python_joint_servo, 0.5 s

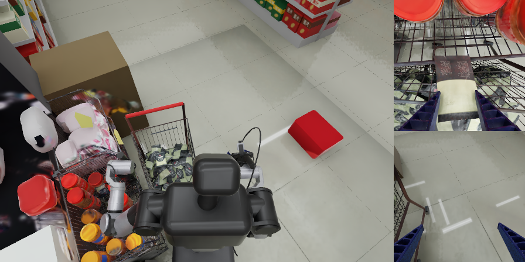R joints 2 -9 0 -120 -13 57 -94, 434 -231 211, 79 10 -60, 13 -99 1, 103. L joints 4 40 17 -113 44 100 -30, 264 419 187, 9 5 -99, 87 47 10, 49. Camera -167 39 1485, 51 -1 -86, -1 -100 0
right.servo_j([0.041, -0.157, 0.008, -2.090, -0.219, 0.993, -1.648])
right.gripper.move(0.103)
left.servo_j([0.062, 0.700, 0.303, -1.968, 0.762, 1.737, -0.522])
left.gripper.move(0.049)

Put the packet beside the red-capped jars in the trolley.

left.servo_j([-0.215, 0.799, 0.104, -2.098, 0.829, 1.844, -0.870])
left.gripper.move(0.034)
